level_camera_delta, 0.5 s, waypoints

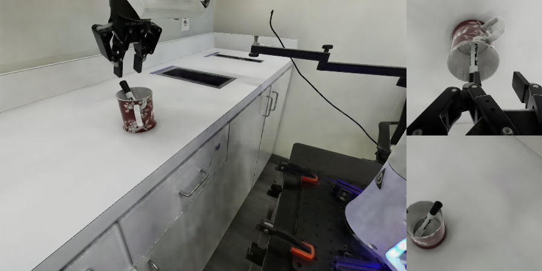R -163 126 459, -29 94 20, -62 -3 -79, 45. Camera 290, 0 54 84, 100 -1 0

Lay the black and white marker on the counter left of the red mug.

R467510553514507512501
